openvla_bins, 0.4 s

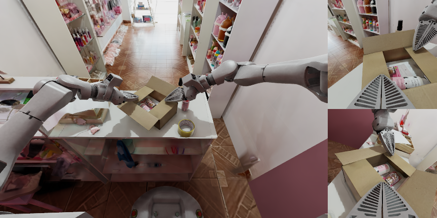R 18 -51 741, -80 34 49, -13 -90 42, 0. L -158 -66 754, 57 3 82, 64 61 -47, 0. Base. Head 0 48. Camera 624, 0 -68 -74

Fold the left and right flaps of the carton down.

128 127 129 128 129 128 0 127 130 130 128 128 128 0 128 128 128 128 128
